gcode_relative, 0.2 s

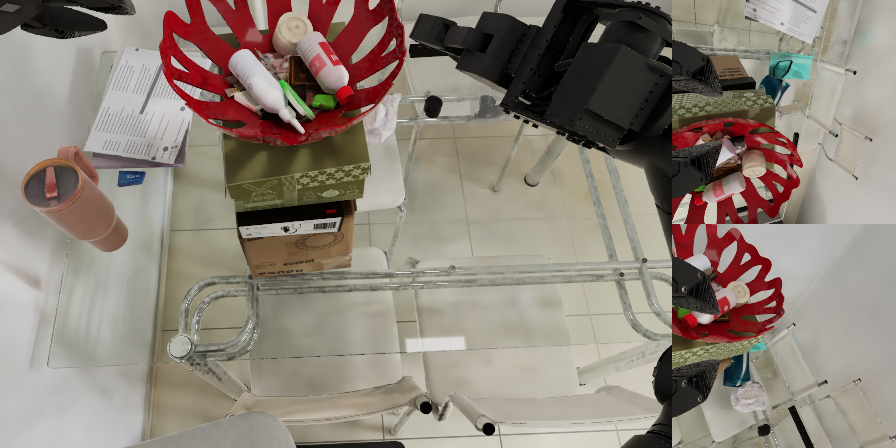R 568 -236 590, 73 29 -62, -10 -85 -51, 46. L 619 135 594, 48 -47 -74, -6 -86 51, 45. Camera 144 -103 1053, 40 -2 -92, -4 -100 0

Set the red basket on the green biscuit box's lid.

T1 G91 G1 X0.6 Y0.5 Z-1.5 A0.0 B0.0 C0.0 S45.9
T2 G91 G1 X0.0 Y-0.5 Z-1.6 A0.0 B0.0 C0.0 S46.0
